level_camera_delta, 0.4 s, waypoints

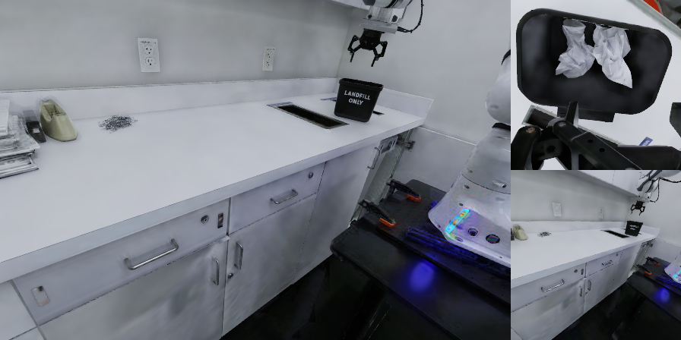R 484 87 1197, -2 99 14, -94 -6 34, 88. Camera 327, 5 49 87, 99 -10 0

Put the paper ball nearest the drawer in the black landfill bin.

R499500502499499499501
